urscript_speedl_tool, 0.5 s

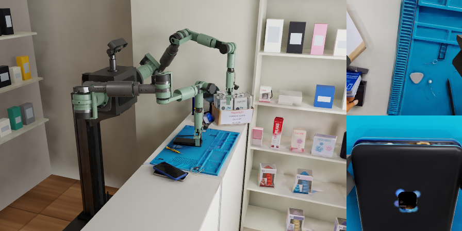R 144 791 1724, 2 100 0, -22 0 -98, 72. L 336 614 1912, 0 100 -1, -24 -1 -97, 73. Camera 804, 0 34 94, 100 0 0

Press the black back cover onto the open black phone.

speedl(in_tool([0.004, -0.001, 0.005, 0.00, 0.00, 0.00]), a=5) # right
rq_move(30) # right
speedl(in_tool([0.000, 0.000, 0.000, 0.00, 0.00, 0.00]), a=5) # left
rq_move(0) # left
